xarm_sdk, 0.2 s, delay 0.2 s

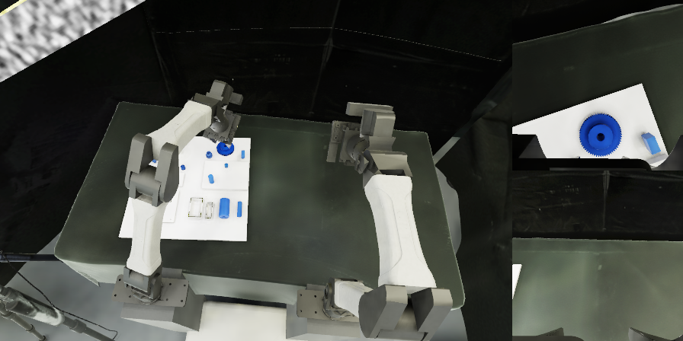R 343 -245 241, 76 1 -65, 0 -100 -1, 73. L 471 113 67, 40 -12 -91, -27 -96 0, 47. Camera -118 -25 899, 51 2 -86, 7 -100 3
right.set_servo_cartesian([343.3, -245.3, 241.3, -178.8, -49.2, -1.0])
right.set_gripper_position(843)
left.set_servo_cartesian([471.5, 112.9, 67.4, 179.9, -24.9, -15.7])
left.set_gripper_position(538)

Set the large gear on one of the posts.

right.set_servo_cartesian([343.3, -245.3, 241.2, -178.8, -49.2, -1.0])
left.set_servo_cartesian([489.4, 107.4, 44.7, 180.0, -25.4, -16.3])
left.set_gripper_position(555)
